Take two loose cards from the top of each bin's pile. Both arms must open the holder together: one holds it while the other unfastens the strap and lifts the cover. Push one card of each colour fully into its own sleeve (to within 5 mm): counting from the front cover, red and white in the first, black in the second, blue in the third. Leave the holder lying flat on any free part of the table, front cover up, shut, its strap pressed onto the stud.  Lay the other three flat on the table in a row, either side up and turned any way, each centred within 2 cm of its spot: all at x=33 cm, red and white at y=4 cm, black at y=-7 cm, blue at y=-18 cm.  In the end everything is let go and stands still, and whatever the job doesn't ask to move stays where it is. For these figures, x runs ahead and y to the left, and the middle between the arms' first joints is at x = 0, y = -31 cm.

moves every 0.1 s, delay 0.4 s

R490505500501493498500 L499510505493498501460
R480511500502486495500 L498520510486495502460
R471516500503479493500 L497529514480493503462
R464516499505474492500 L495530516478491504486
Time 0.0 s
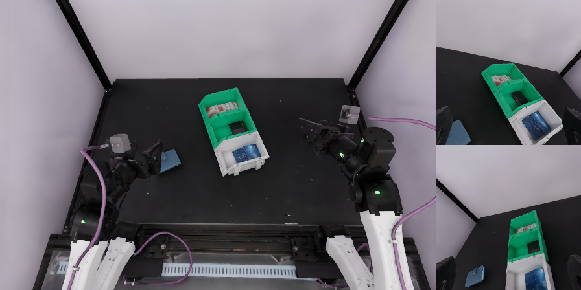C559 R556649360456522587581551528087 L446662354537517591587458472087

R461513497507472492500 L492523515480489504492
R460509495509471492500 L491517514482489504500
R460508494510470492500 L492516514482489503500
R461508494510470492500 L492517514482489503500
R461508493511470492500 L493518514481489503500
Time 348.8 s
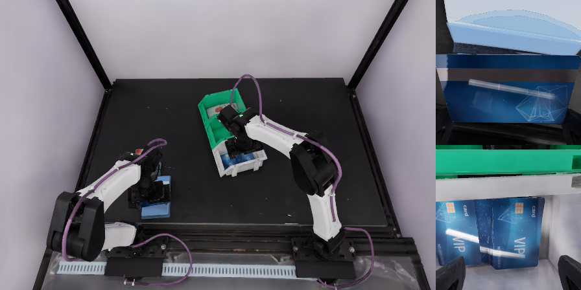C559 R517725379510598518596486524072 L436733330499599488598503519085

R507518501 L502506505
R508518501 L502506505
R508518501 L502506505
R508517501 L502505505
R508515501 L503505505
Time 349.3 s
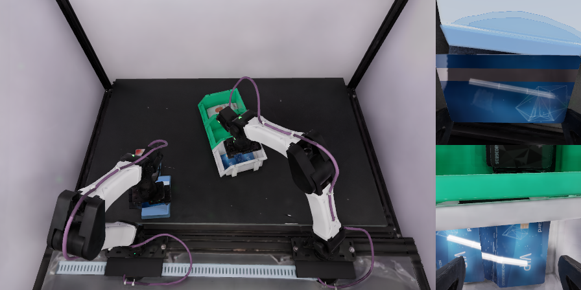C559 R516728381509597521596486523072 L436735330499599488598503519085

R508512502 L502504505
R508510501 L502503504
R508509501 L502503504
R508508500 L502503504
R509509500 L502502504
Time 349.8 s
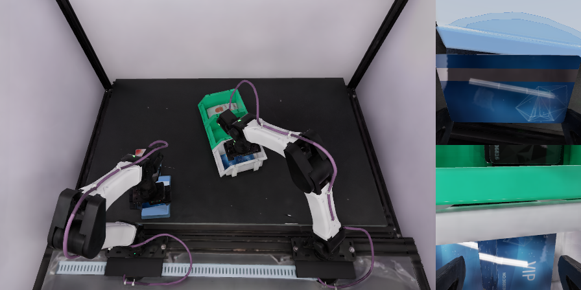C559 R516732381509597521596486523072 L437736330499599488598503519085

R509508500 L501501503
R508507500 L501501502
R504504500
R502501501
hold
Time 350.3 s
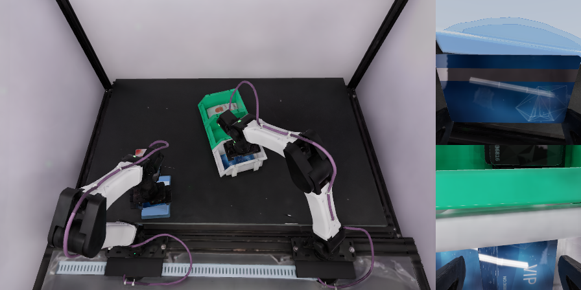C559 R516733381509597521596486523072 L437737331500599489598502520085

hold
hold
hold
R502502501 L500501499
R504503501500501500500 L500503499
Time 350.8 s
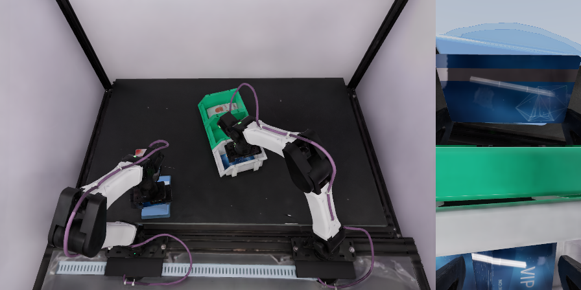C559 R517734381511597522596484523072 L437737331500600490598502520085

R503504501 L500504499
R502505500 L500505499
R500504500 L500504500
R500505500 L501504501
R500504500 L501503502
R500502500 L501502502
R500501500
L501500502
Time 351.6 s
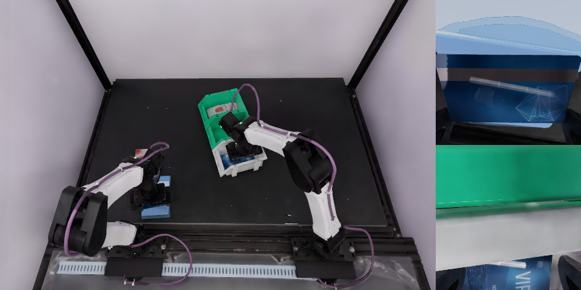C559 R518735381511597522596484523072 L437738330500599489598503520085

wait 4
L500500502
L500500503
R500501500 L500500503
L500500503
L500500503
L500499503
L500499503
L500498503
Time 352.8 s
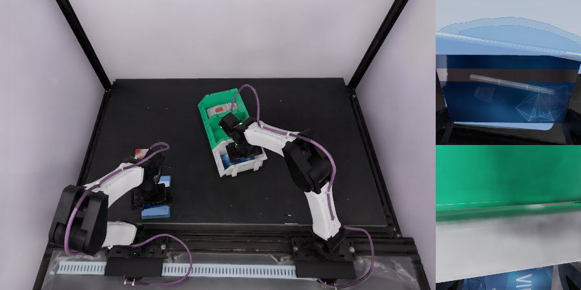C559 R518736381511597522596484523072 L437739330499599489598503519085

L500498503
L500498503
L500498503
L500498503
L500499503
L501499504
L501499504
L500499503
L500498502
L500499502
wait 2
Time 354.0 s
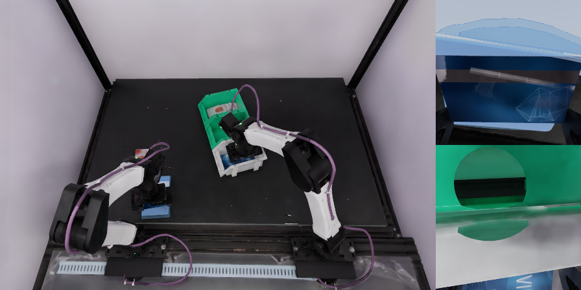C559 R518736381511597521596484523072 L437739331499599489598503519085

hold
hold
hold
hold
hold
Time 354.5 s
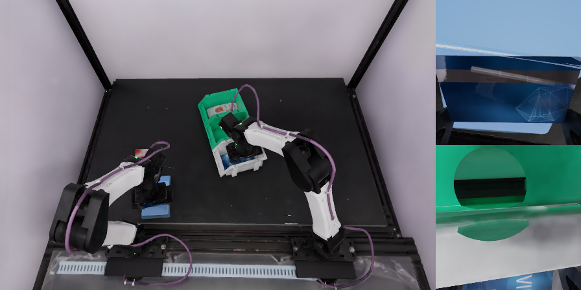C559 R518736381511597521596484523072 L437739332500600490598502519085

R500500499500500500492
R500500500500500501492 L500500500
R499500500500500501487 L500500501
R499500500500500501491 L500500502
R499499500500500500494
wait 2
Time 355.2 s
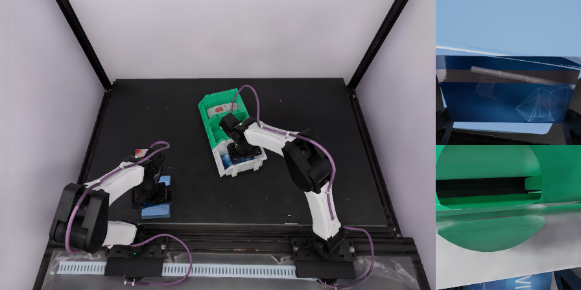C559 R518736381511597521596484523063 L437739332500600490598502519085

hold
R500499499499500502505 L500500501499501500500
R499498498499499503505 L500500503499502500500
R499497498499499504500 L501499505498503500500
R498496498499498506500 L501499505498503500500
R498496498499498507505 L500499506499505499500
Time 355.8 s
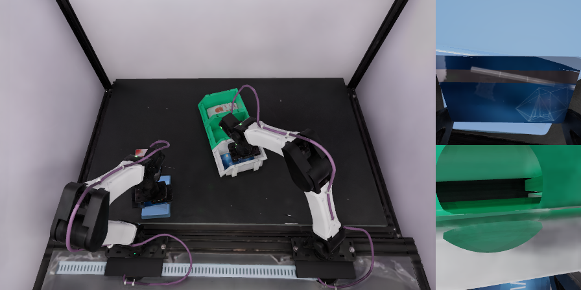C559 R518737381511597522596484522057 L437739333500600490598502519085

R497495498499498507505 L498499506499507499500
R496495498499498506500 L497500504499507499500
R495495497499498506500 L497500505499508499500
R494494497499498507500 L497500505499509499500
R494494497499498507500 L497500505499507499500
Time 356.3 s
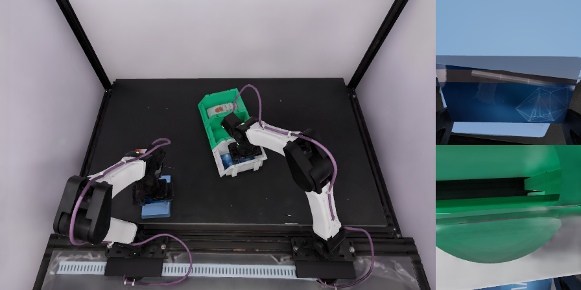C559 R519737381508597521596487523064 L437739335500599489599502516085

R494494497499498506500 L498500503500505500500
R494494497499498505500 L499500501500503500500
R494494497500498505500
R495494497500498504500
R495494498500499504500
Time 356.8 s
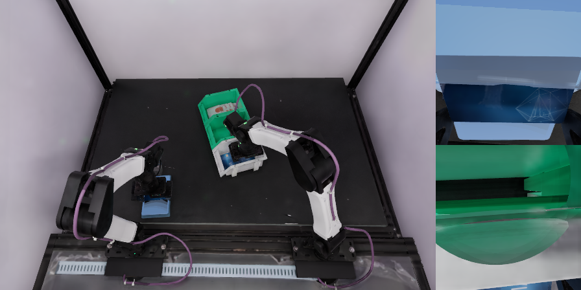C559 R519737381505598520597491523065 L436739337500599488600501508085

R496494500
R497495501
R498495502
R499496502
R500497503
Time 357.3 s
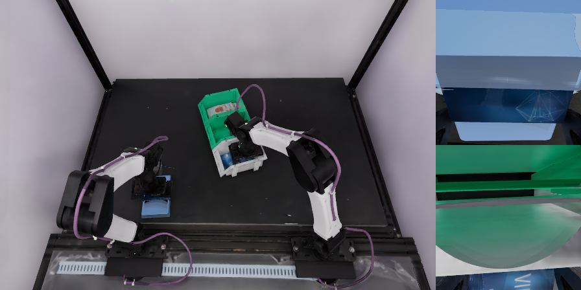C559 R518737380502598518597494525065 L436739337500599488600501506085

R501498502
R501499502
R501499502
R501499502
hold
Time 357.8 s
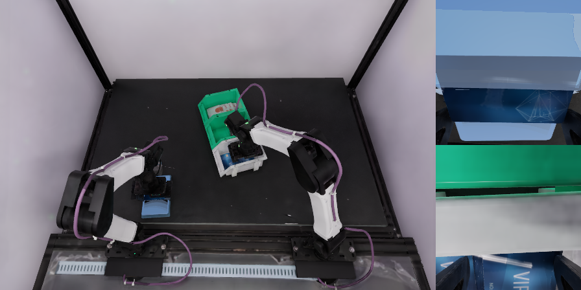C559 R517736380500598518597496525065 L436739337500599488600501506085

hold
L500500503
L500500507
L500500510
L499500513
L499500511
L498500508
L499500505
L499499502
L499497500
L499497497
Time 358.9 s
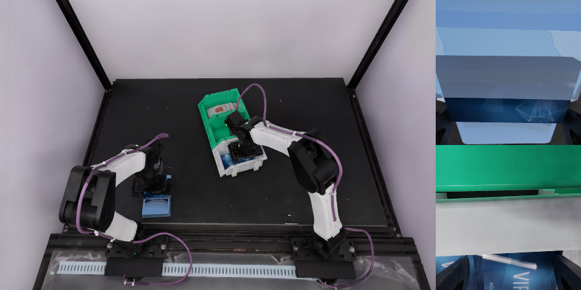C559 R517736380499598518597496525065 L437739340500599487600501505085

L499498495
L499498495
L499499494
L499500494
L499501493
L499501493
L499501493
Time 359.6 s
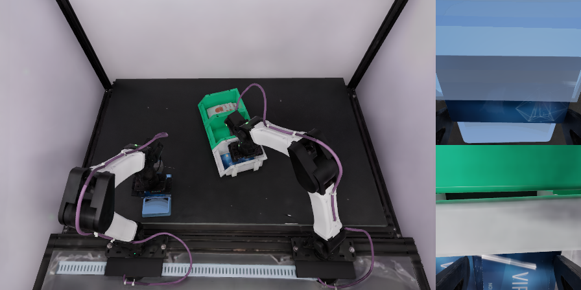C559 R517736380500598519597495525065 L437738340500599489600500505085

L499501493
L499502494
L499502495
L500501497
hold
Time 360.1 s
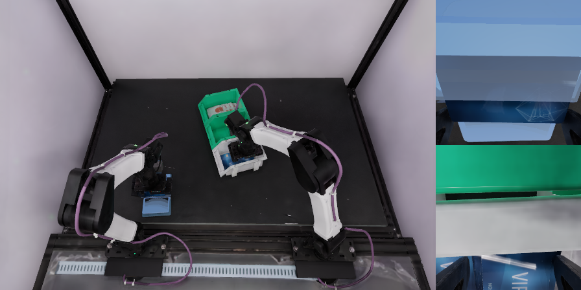C559 R517736380500598519597495525065 L436738340501599489600500505085

hold
hold
hold
R499500500500500500495
R499501500500500500495
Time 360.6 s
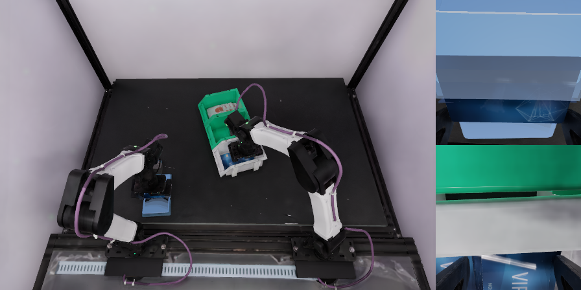C559 R517736380500598519597495525065 L436738339500599488600500506085

R499501500500500500495
R499501500500500500495
R499501500500500500495
R499501500500500500495
R499501500500500500495
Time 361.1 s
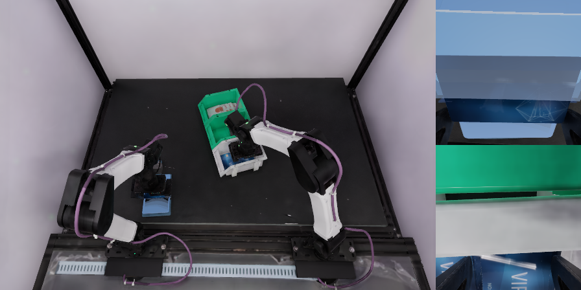C559 R517736380500598519597495525061 L436738339500599488600500506085

R499501500500500500495
R499501500500500500495
R499501500500500500495
R500501500500500500495
R500497500500500500509
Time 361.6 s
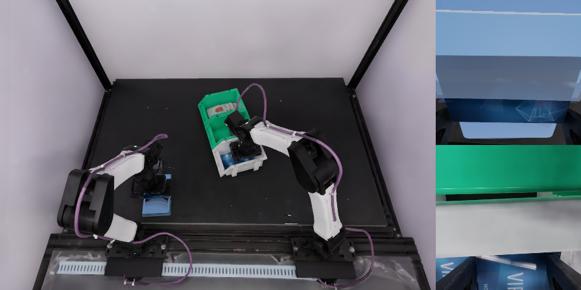C559 R517736380500598519597495525053 L436738339500599488600500506085

R500492499
R499484498
R499476498
R500468497
R501464495
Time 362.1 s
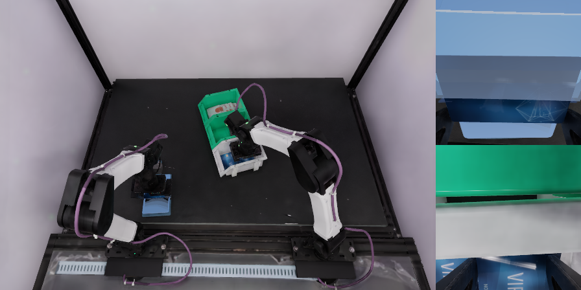C559 R517735381500598519597496525053 L436738339500599488600500506085

R503473493
R504485492
R505495491497501498500
R504499492497501498500
R503499494498501498500
